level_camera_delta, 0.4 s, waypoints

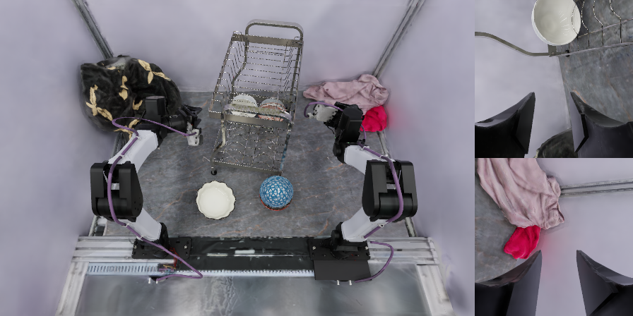R 407 774 636, 22 26 94, 27 -94 20, 40. L -162 758 614, 79 39 47, -18 88 -44, 40. Camera 955, -2 87 49, 100 3 0

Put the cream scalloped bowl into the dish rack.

R500500500500500500501 L484527338463462540501
